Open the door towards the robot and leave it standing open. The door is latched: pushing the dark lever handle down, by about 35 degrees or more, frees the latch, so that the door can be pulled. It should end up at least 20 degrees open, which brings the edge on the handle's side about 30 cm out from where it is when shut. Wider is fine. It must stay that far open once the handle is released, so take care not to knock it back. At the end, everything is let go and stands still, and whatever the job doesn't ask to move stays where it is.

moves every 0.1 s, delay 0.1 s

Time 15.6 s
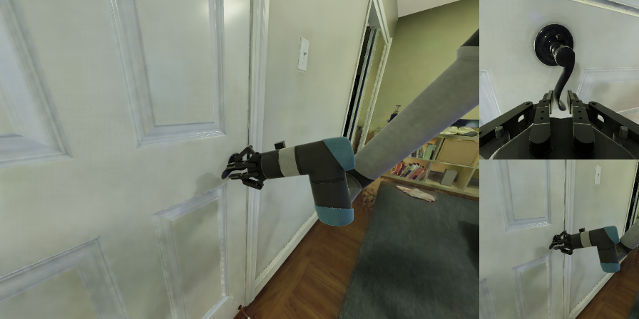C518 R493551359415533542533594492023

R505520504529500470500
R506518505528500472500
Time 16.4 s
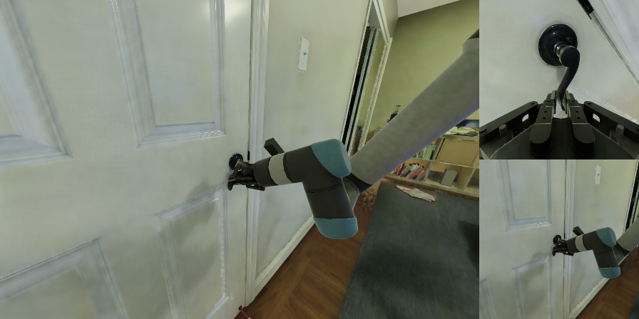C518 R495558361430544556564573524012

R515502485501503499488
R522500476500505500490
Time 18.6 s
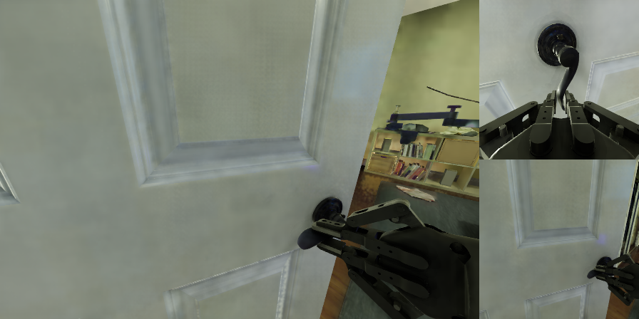C518 R530546292434525571504595470012

R502499500
R502499501
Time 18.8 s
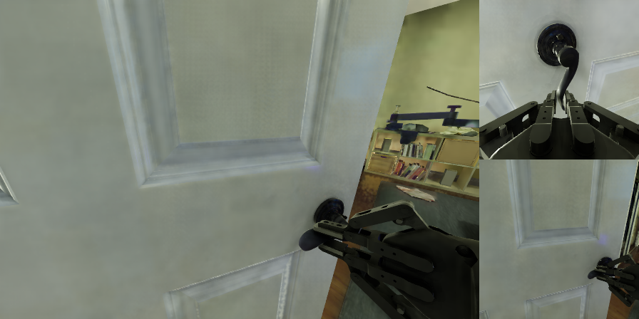C518 R530546292434525571503595470012

R502499501
R502499501
R501499501500501500514
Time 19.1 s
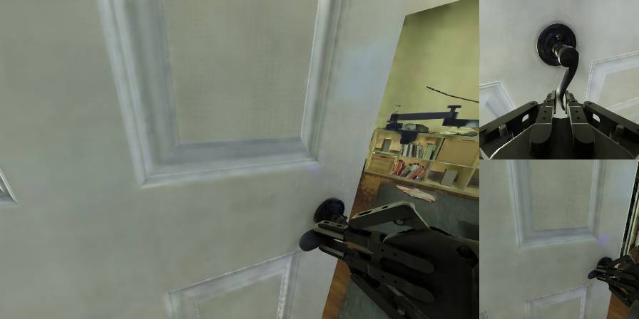C518 R530546291434525571503595470012

R501500500500501500513
R502499499500501500534
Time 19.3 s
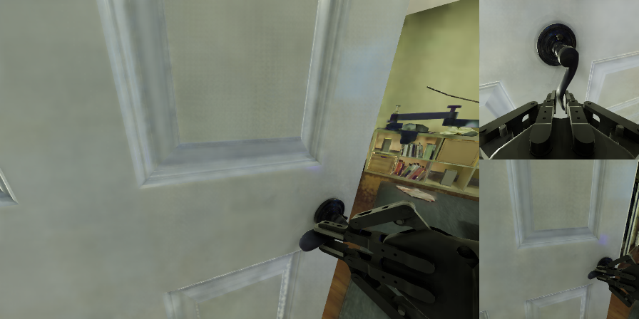C518 R530546291434525571503595470012

R503499498500501500534
R509497492500500500540
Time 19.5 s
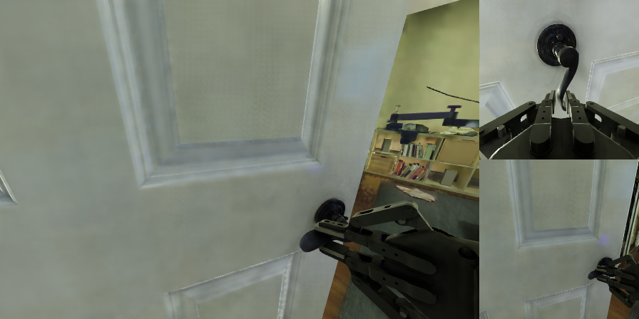C518 R530546291435525571503595470021

R514494486500500500540
R520491479500500500540
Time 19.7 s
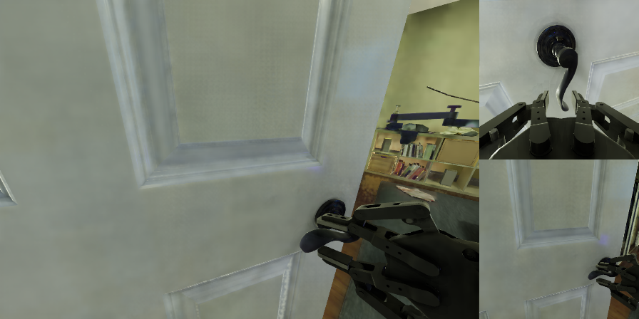C518 R531546291435525572503595470041

R524489474500500501539
R524488474500500501531
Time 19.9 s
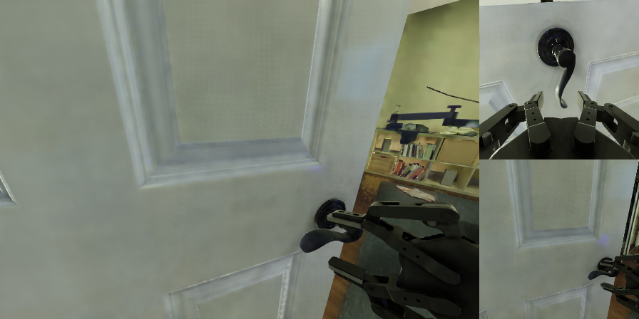C518 R533546288435525572504595470059

R523489475501500501521
R517490481501500501511
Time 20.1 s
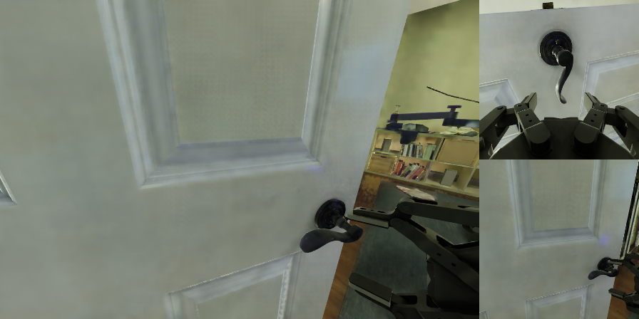C518 R536545285435525572504595470078

R513492486
R508494491
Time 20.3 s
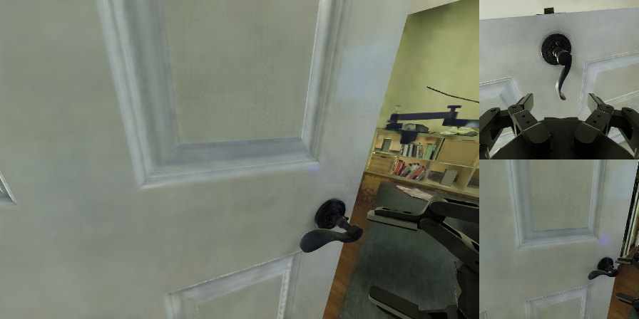C518 R539544282435525572503595470085

R504495495
R502496498
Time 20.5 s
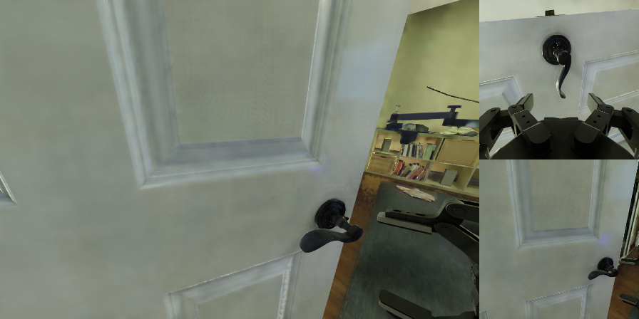C518 R540543281435525572503595470085

R501496499
R501497500
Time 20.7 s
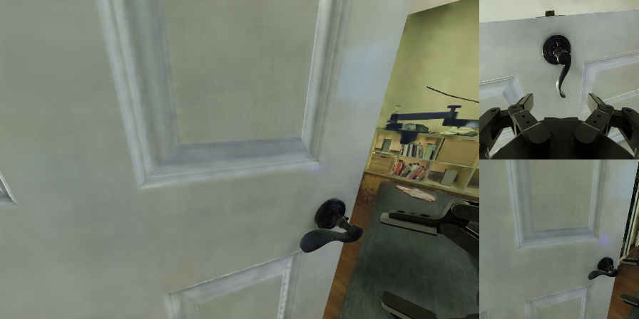C518 R540543281435525572503595470085

R500497500
R500497500
R500498500
hold
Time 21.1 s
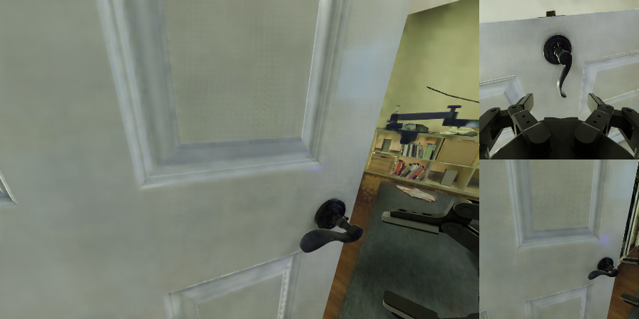C518 R540543281435524572503595470085

hold
hold
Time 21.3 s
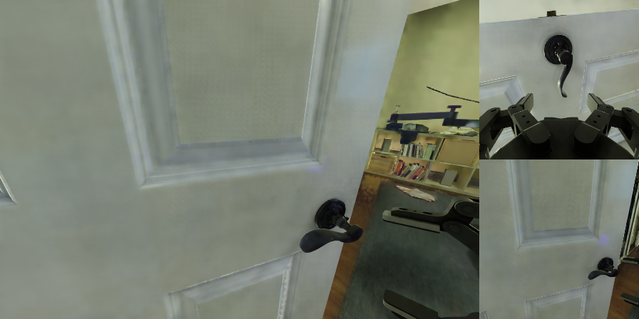C518 R540542281435524572503595470085

hold
hold
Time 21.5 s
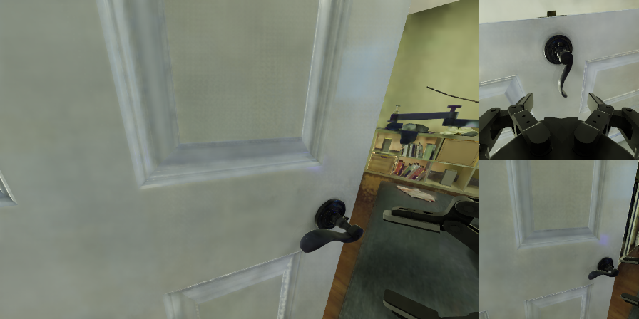C518 R540542281435524572503595470085

hold
hold
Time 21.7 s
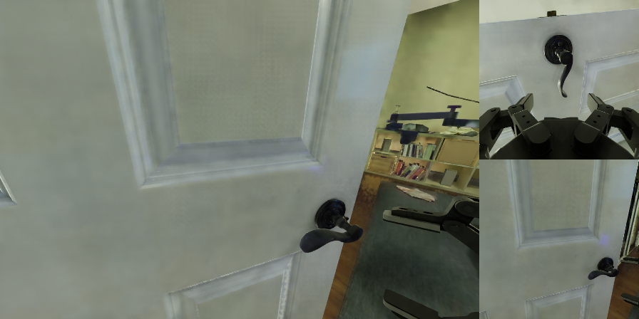C518 R540542281435524572503595470085

hold
hold
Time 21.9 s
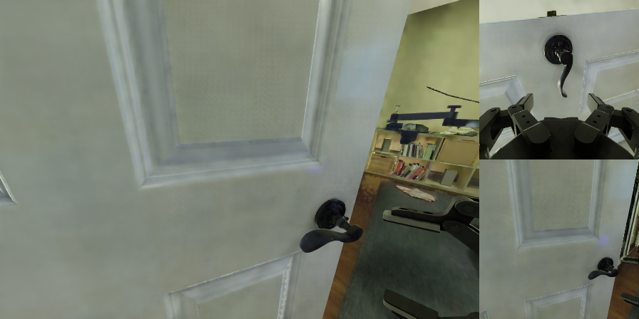C518 R540542281435524572503595470085

hold
hold
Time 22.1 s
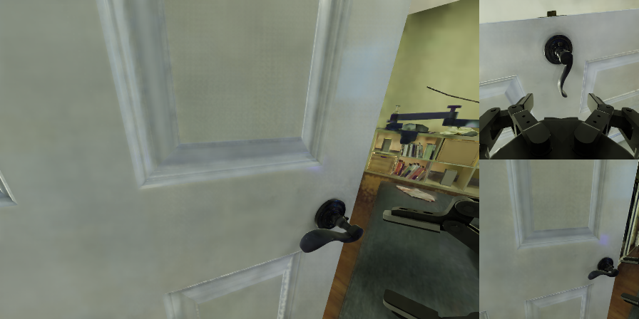C518 R540542281435524572503595470085

hold
hold
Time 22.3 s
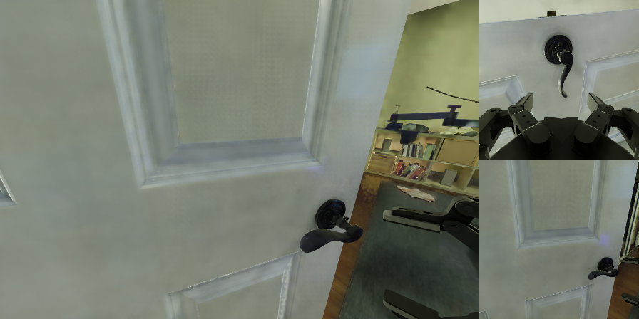C518 R540542281435524572503595470085

done
